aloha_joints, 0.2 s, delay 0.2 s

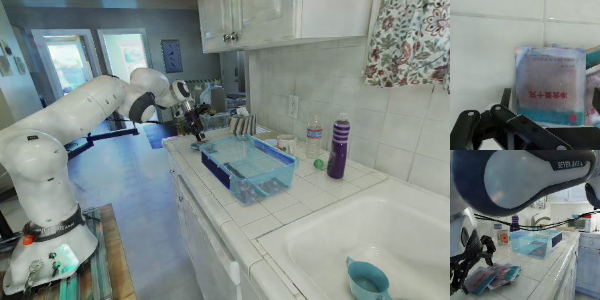R joints 23 65 35 -48 -55 88 -123, 641 370 28, 10 -45 -89, -11 -89 44, 88. Camera 156 -695 438, 47 79 -38, 84 -53 -7
[0.400, 1.133, 0.606, -0.840, -0.955, 1.535, -2.141, 1.00]

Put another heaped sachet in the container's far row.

[0.410, 1.140, 0.603, -0.817, -0.949, 1.527, -2.153, 1.00]
